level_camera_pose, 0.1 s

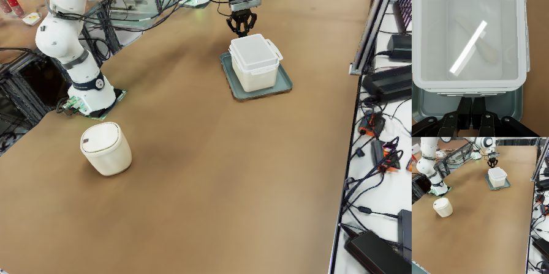R 88 635 1106, 3 98 -19, -98 -1 -21, 1. Camera 743, -9 75 65, 99 12 0
R522659526503598481402499479001

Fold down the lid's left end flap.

R523662524504598479402500479001
